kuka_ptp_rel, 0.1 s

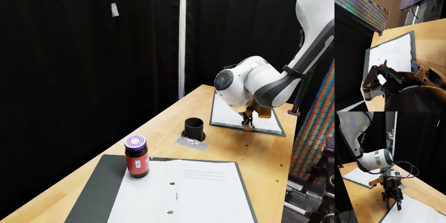R joints -9 33 15 -119 -59 112 37, 492 -108 54, -19 -72 -67, -27 69 -67, 88. Camera 358 661 474, 55 -67 -50, -77 -63 -1

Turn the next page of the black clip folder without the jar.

PTP_REL {A1 -0.02, A2 0.02, A3 -0.02, A4 -0.01, A5 -0.03, A6 0.07, A7 0.04}
